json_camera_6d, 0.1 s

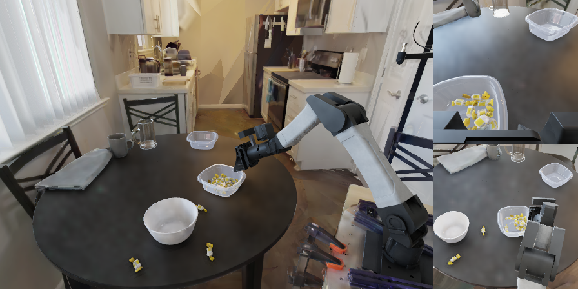R 95 103 1001, -68 27 68, 64 -23 74, 41. Camera 560, 0 -91 -41
{"arm": {"position": [0.095, 0.103, 1.001], "rotation": [-0.357, -0.934, 0.015, 0.636, -0.231, 0.736], "gripper": 0.041}}

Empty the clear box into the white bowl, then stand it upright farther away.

{"arm": {"position": [0.083, 0.105, 1.009], "rotation": [-0.357, -0.934, 0.003, 0.632, -0.239, 0.737], "gripper": 0.040}}
